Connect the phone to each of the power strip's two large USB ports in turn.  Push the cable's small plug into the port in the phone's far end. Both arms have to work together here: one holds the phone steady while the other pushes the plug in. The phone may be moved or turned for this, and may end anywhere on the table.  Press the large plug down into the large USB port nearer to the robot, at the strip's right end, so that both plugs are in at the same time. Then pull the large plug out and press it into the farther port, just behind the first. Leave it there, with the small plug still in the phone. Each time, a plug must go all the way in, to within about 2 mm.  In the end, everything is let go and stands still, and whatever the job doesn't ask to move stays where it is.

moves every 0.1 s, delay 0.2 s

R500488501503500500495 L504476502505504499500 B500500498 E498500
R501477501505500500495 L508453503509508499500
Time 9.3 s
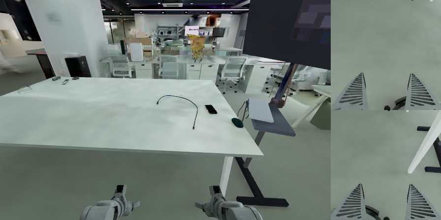C529 R559714349497587550600502503119e552608231 L446714350500587550600499502119e436608230 E500530

R502472500505500500490 L508444501510509499500
R502472499505501500493 L509445499510509498500
R502473498505501500491 L509444499511509498500
R502474498505500500495 L508443500511509499500
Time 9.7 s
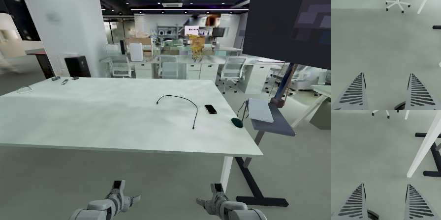C529 R559703351497583556600501503107e552607225 L449693352508579561600497491119e431604221 E500530

R503473499506500500492 L509443501511510499500
R503473499506501500494 L510443502511510498500
R502472500506501500491 L513444501510512499500
R502472500506501500494 L516444501509514499500
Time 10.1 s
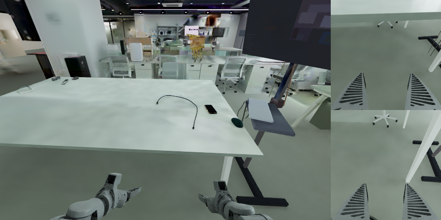C529 R560693351497578562600501503098e553606219 L452672353517569570598498479119e424600212 E500530

R503472500506501500491 L519451501506517500488
R503472500506500500494 L521458500503519502488
R503471500506500499491 L520468500501520503485
R502472500505501500494 L520474501500520504491
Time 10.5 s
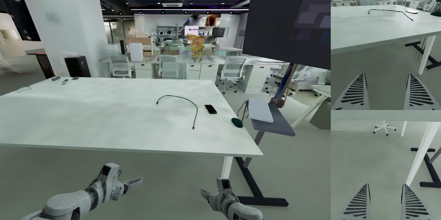C529 R560680351498572569600501502084e552603212 L460650353535561571590500456106e412593212 E500530

R502472501505501500491 L519480501498519504485
R502472501506500500494 L518482502498519504490
R503471500506500500491 L516484503498519505484
R503471500506501500494 L516485502497519505490
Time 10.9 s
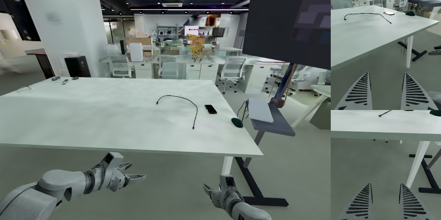C529 R561670352498567574600501502074e552601207 L468642352549564559576502435088e400588224 E500530

R501471501506501500491 L516484503497519505485
R501472501506500500494 L515483504498519505490
R501472500506500500491 L513482505499518505485
R502471500506500500494 L512481506499518505491
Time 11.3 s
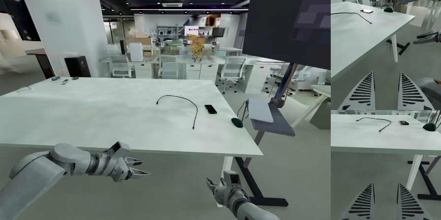C529 R562659353499561579600501501062e552599202 L477637351559570540555501416065e391580242 E500530

R502471501506500500491 L510482506500518505488
R501471502506500500494 L507482508501518505493
R500472505505500500492 L504484506502519505491
R500472508505499500495 L500485508503518505495e497464536
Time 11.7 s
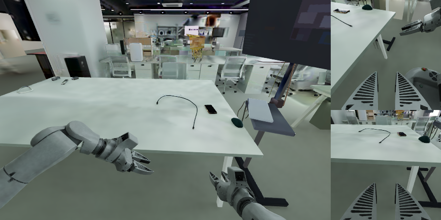C529 R562647353499554584600500501050e553597199 L483633349563575520530500405046e387569260 E500530

R499475513505498500493 L497488506503518506495e497464532
R498477517505497500500 L491488508505518506500
R497480522504496500495 L490490506506518506500
R496483524502496500500 L490495502505518506500
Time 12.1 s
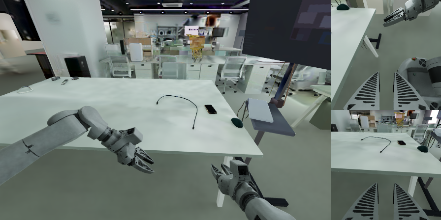C529 R562636358497547588600500504039e554598200 L484630348561580502500503400037e386557275 E500530

R495488526501496500500 L490497500505518505500e501474518
R495491528501495500500 L488496501506518505500e499466518
R495494529501494500500 L485493505507517506500
R495495530500495500500 L486492506507517505500
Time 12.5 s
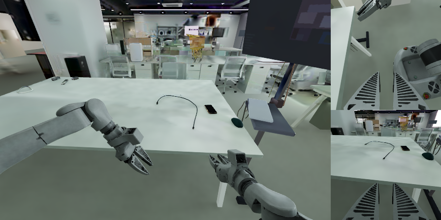C529 R559631368491545589600500510037e557603210 L481632344553584490472506404037e388549283 E500530

R496496530500495499500 L487493503506518505500
R496495530500495499500 L487492504506518505500e506464518
R496496529500495500500 L488490506507518505500
R495495529500494500500 L489489508508518505500
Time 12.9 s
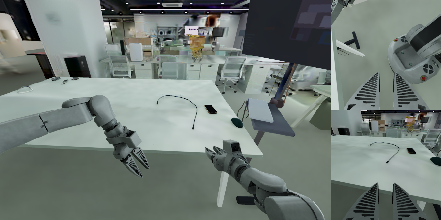C529 R557630378485546588599500517037e561607222 L476633342544588483451508413037e389539289 E500530

R496496530500494500500 L489494503507518506500
R497496530500495500500 L489494503506518505500
R496496530500495500500 L489495502506519505500
R495495529500495500500 L489495503506519506500
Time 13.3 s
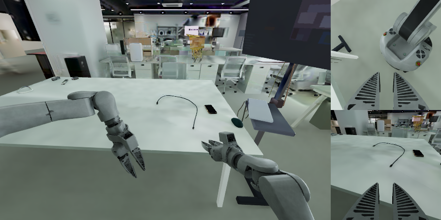C529 R555630389478546586597500524037e566609236 L471633341532592480430509429037e392529295 E500530

R494495529500495500500 L489496501505519506500e513478512
R494495529500495500500 L490496502506519505500
R493495529500494499500 L490496501506519505500
R493494530500494499500 L489499497505518506500
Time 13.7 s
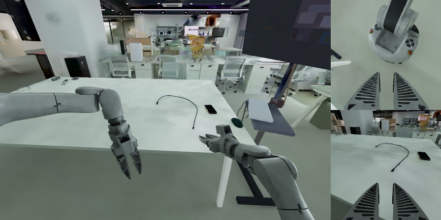C529 R554629400473547584595500531037e570608249 L466633339519596478413506451037e397521300 E500530

R495493530501495500500 L490499497505519506500
R495492530501495500500 L490499496504519505500
R496494519500496500500 L495498498503512503500
R499494508 L499498501501504501500e504492502
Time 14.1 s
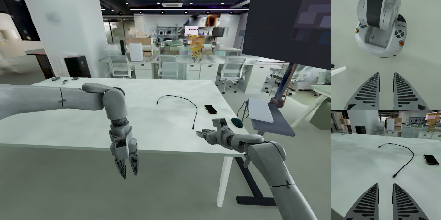C529 R551629413466548581592500539037e573606261 L460633338505598482402501478037e400517302 E500530

R498497501 Le503494502
R497499500 L501497502
R498500500 L501498501
R498500500
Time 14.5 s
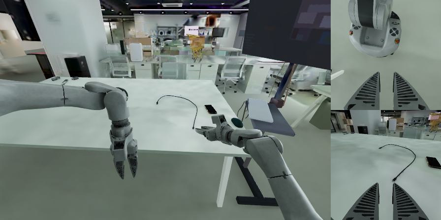C529 R551627415465548581592500540037e574604266 L460633338503598483402500482037e401515303 E500530

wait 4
B505501498
B510502496
B515503494
B519504493
B521504492
